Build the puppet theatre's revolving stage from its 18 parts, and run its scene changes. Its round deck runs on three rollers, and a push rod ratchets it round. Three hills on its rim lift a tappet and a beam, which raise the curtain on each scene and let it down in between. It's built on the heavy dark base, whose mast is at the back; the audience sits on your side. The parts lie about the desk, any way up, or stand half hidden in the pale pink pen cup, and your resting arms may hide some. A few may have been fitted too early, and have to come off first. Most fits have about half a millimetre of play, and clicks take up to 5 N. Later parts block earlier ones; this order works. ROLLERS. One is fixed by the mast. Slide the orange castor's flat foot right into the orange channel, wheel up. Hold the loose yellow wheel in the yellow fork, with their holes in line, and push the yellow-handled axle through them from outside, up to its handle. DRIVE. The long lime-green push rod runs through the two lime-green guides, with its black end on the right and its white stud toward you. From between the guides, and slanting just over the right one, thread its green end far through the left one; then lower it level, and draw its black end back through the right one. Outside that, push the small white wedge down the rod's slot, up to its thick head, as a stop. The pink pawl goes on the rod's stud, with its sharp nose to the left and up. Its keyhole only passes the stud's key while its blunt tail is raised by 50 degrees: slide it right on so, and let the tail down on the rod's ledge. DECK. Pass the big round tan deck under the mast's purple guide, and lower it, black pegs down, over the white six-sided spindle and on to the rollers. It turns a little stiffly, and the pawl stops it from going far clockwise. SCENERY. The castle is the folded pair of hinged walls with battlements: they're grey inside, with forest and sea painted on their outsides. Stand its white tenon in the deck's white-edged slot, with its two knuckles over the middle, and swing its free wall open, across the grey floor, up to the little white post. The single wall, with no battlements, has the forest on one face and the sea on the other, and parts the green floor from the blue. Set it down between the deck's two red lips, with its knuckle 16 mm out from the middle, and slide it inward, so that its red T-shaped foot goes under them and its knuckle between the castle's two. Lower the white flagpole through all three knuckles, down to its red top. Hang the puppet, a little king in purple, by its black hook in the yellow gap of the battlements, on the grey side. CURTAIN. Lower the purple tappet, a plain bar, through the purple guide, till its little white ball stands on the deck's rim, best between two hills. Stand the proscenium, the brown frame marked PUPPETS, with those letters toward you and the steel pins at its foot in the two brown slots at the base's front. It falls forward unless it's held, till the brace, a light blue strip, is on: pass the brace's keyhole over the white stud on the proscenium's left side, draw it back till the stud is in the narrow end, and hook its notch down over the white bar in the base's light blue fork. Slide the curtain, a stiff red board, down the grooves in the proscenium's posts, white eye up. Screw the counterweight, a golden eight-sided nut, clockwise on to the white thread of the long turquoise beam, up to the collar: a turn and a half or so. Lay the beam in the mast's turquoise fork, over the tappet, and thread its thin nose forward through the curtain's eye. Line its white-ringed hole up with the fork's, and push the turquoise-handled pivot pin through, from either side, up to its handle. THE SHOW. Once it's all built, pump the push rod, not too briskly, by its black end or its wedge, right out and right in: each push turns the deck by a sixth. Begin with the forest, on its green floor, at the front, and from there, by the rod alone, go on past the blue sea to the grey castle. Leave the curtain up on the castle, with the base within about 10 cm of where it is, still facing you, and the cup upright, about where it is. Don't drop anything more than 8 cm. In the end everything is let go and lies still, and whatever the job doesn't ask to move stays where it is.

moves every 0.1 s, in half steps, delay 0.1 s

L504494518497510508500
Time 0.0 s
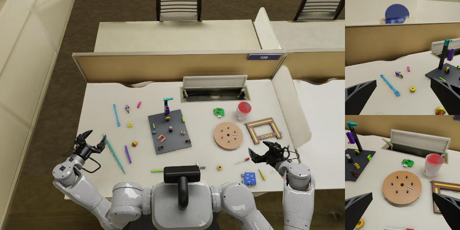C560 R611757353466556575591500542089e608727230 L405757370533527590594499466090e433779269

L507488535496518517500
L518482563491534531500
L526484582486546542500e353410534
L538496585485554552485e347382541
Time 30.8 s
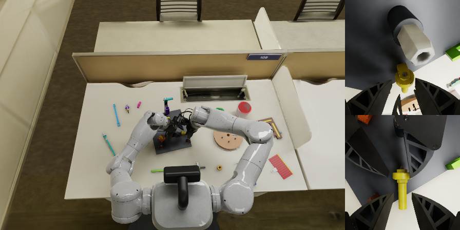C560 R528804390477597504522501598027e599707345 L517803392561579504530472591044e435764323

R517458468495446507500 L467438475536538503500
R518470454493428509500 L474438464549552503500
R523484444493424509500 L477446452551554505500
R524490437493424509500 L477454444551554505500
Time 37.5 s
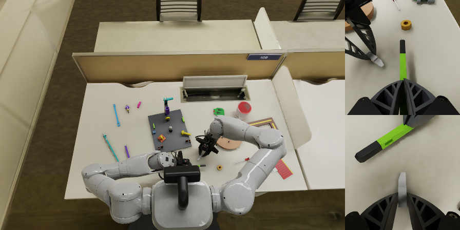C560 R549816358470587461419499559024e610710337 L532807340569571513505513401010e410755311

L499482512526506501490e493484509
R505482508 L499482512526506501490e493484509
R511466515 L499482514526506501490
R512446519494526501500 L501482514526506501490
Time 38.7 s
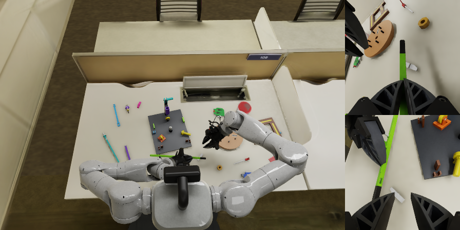C560 R547789364445581481497521598025e624705319 L532798352570557544494565424010e408750313

R468480501494526501500 L507486529526506499490
R482490502498512500500 L507486531526506501490
R494494501 L507486531526504501490
Re502508498 L509486531526506501490e506504503
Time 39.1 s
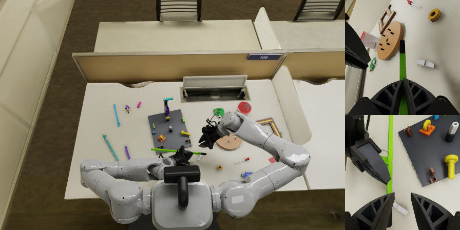C560 R543787364443580485508524597025e625705318 L533795358571548551492578438010e408749315

Re504508496 L509488529524506502490
L507488527522504500490
L508488523522504500490
L505492514514502501490
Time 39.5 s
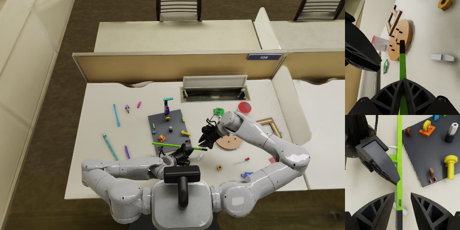C560 R542786365443581485508524597025e625706317 L534793364572540557489587452010e409749316

L504496504
hold
hold
hold
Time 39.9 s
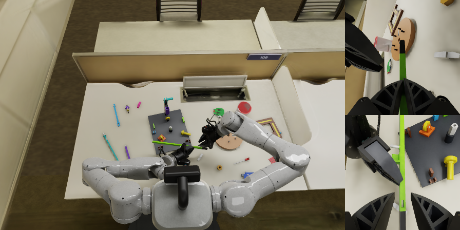C560 R542786365443581485508524597025e625706317 L535793364572539557489588454010e410750316

hold
hold
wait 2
R492512497
R483524494
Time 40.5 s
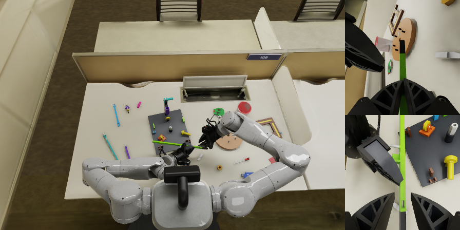C560 R542787365443581485508524597025e625706318 L535792364573539557489588454010e410749316

R477528492502500500500
R477526494
R481522494
R485518493
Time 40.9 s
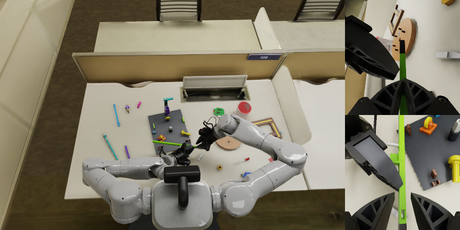C560 R538793364443581486508523597025e623707320 L535792364573539557489588454010e410749316

R490510497
R494504499
R498500500500500502474
R498500502500500502474
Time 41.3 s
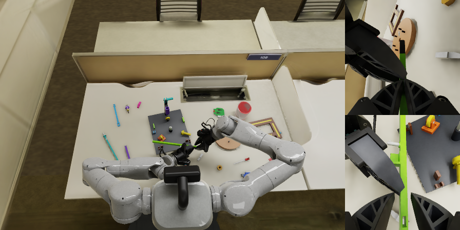C560 R537794363443581486508523597012e623708321 L535792364573538557489588454010e410749316

R500500500500500500488
R500500500500500500489
R500500500500500500489
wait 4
L500500500500500500514
L500500500500500500512
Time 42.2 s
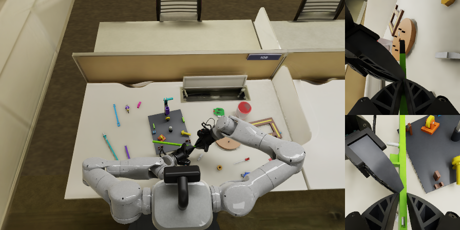C560 R537794363443581486508523597012e623708321 L535792364573538557489588454011e410750316

L500500500500500500509
hold
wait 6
L485492489
L470484477
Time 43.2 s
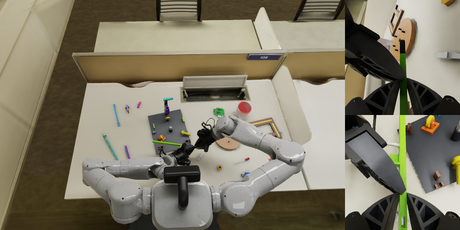C560 R537794363443581486508523597012e623708321 L534791363573538557489588455020e408748315

L461484472
L463484471
L478492484
L491500495
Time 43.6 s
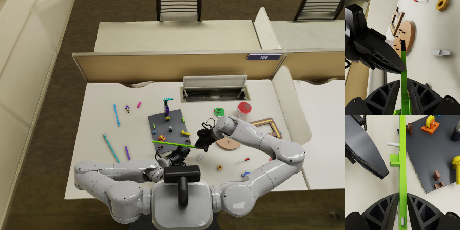C560 R537794363443581486508523597012e623708321 L528788359573538557489588454020e403745311

hold
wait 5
R500494516506496499490 L492488499502504502500
R499490534512492497490 L484474500505506506500
R501482568518486494490 L465448515513512513500
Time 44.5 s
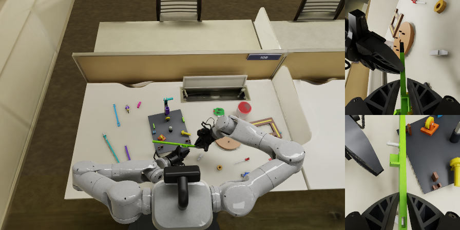C560 R537793366444582487505519598012e621706324 L526786358573539556486589456020e400740309

R503478592522484494490 L454426527520520516500
R503480616524484494490 L426418549528524521500
R504486624524484494490 L407422559531526527500
R504498628524486494490 L391438573531520533500
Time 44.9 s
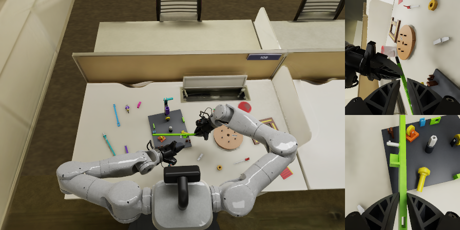C560 R537789388448585495493502600012e613704333 L515772363578542546466591475020e393727302

R504508624522486494490 L385450575531520533500
R506526620521484492490 L383468574529518533500
R505540618523484492490 L379482578527514534500
R505556594520488494490 L382496572524514536500
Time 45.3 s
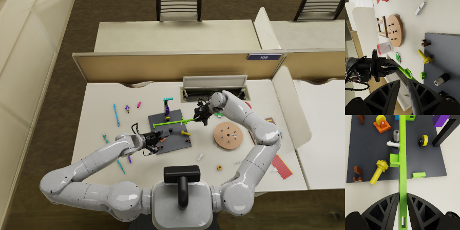C560 R538793413452588503480485597012e600706343 L492766376574552542443582500020e389717292

R503564572518490494490 L384502571524512536500
R504556544512492495490 L388508569524510536500
R503544526508494495490 L390516567522508538500
R505526514 L394524565520508540500e503512508
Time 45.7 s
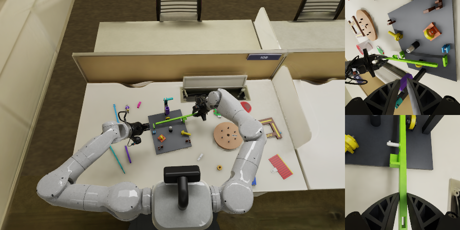C560 R538803424454588509473476593012e591713349 L469770389562564545423561519020e388716291

R504512502 L398528562520506540500e503516510
R504504500 L401546554518502542500
R504504500 L402552550519500546500
R504504500 L420546544516498545500
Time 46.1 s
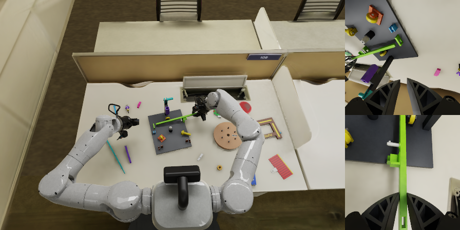C560 R538804424454589509473476593012e590714350 L447777401540574555408528528020e389718293

R504504500 L435548536514494543500
R504502500 L458538526511494533500
L477530514508496523500
L491516507505498512500
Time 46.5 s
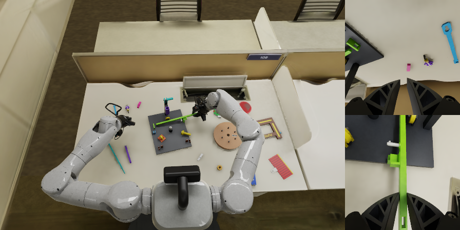C560 R538804424455589509473476593012e590714350 L436784408518575563403501526020e389719295

L502508500
hold
hold
R494508499
R487514495
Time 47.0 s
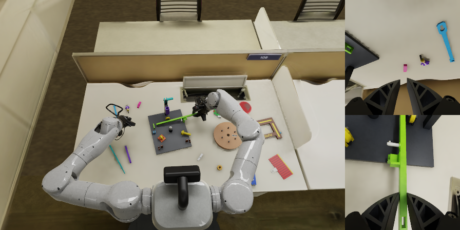C560 R538804424455589510473476593012e590714350 L436785408517575563403500526020e390720295

R483514494
R481508494
R483504494
R483502494
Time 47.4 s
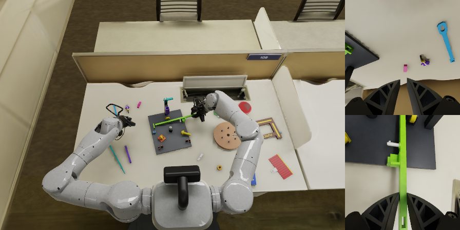C560 R536806424455589510473476593012e589715350 L436785408517576563403500525020e390720295

R483502494
R483500496
R483500496
R479500494
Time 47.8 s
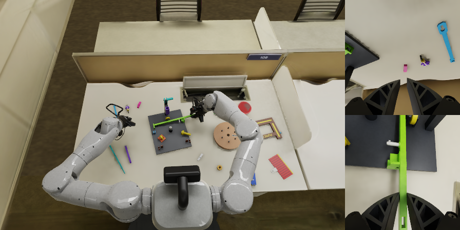C560 R535807424456589510474476594012e589715350 L436785408517575563403500525020e390720295

R477502492
R475502490
R481502492
R489502493
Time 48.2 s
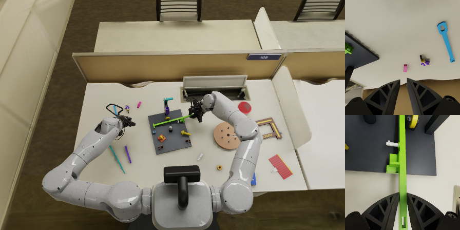C560 R532807423455589510473476593012e588715350 L436785408517575563403500525020e390720295

R493502495
R494500497
R496500496
R496500496
R496500498
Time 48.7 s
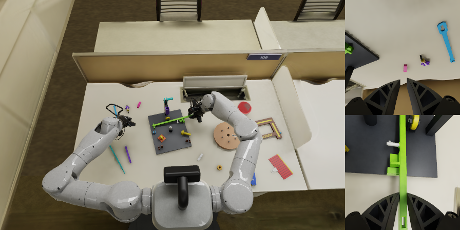C560 R531807422455589509473476593012e588715350 L436785408517575563403500525020e390720295

hold
hold
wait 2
R482502496
R461504490
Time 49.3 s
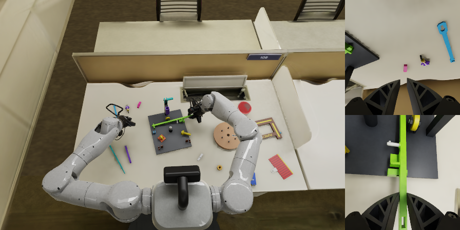C560 R530807422455589509473477593012e587715351 L436785408517575563403500525020e390720295

R442504483
R432504480498498502490
R413502474499496506490
R419506478
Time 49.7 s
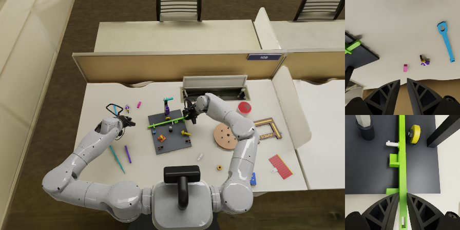C560 R520808420456589510474477594012e584715352 L436785408517575563403500525020e390720295

R426506479498498502490
R402504467496494504490
R500500500500500500490
R500500500500500500490
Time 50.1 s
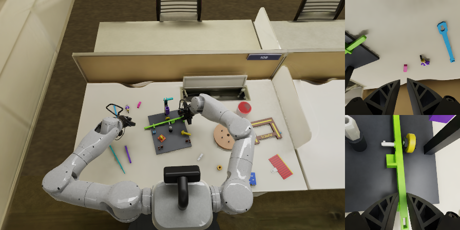C560 R511808417454588508473477594011e581715353 L436785408517575563403500525020e390720295

R543504526503512492490
R501502508
R502502504
R502502504
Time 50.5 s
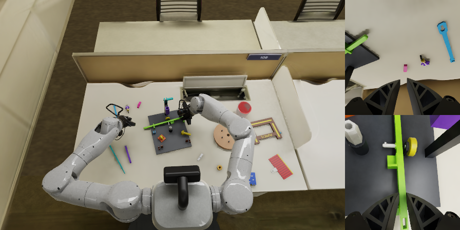C560 R516809420457590511477478595011e581715353 L436785408517575563403500525020e390720295

R502502498500504498490
R499500494498506496490
R489502489498504498490
R479502486498502498490
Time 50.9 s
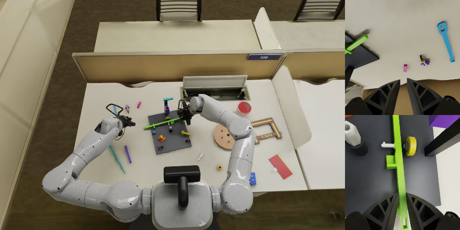C560 R516809420459591512480478596011e581715353 L436785408517575563403500525020e390720295

R464504485
R452504483
R444506477496496504490
R439506474496496504490
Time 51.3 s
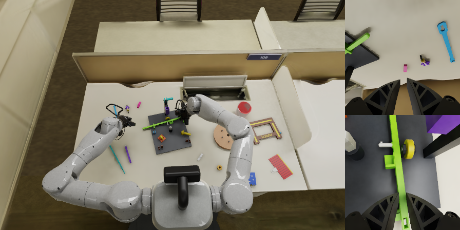C560 R511809419460591512482479596011e578715353 L436785408517575563403500525020e390720295

R448506479
R454506482
R456510480497496506490
R460512480495496511490
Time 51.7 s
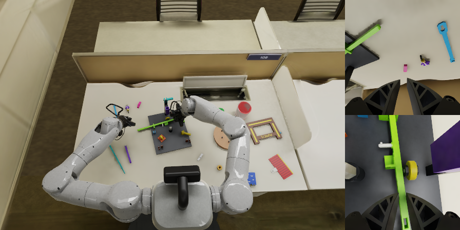C560 R503810416459591512481479596011e575716354 L436785408517575563403500525020e390720295

R483516490497498512490
R493520491497498512490
R502510498497500506490
hold
